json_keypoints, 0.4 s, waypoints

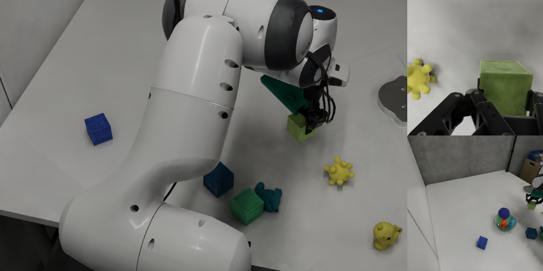R 630 -183 83, -2 -3 -100, 74 67 -4, 48. Camera -326 -140 1115, 63 14 -76, 22 -98 0
{"arm": {"points": [632.1, -179.0, 202.5, 604.4, -206.0, 83.9, 654.8, -160.1, 81.3]}}

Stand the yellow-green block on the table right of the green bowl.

{"arm": {"points": [639.0, -181.9, 165.9, 628.3, -190.8, 46.0, 648.6, -171.8, 45.9]}}
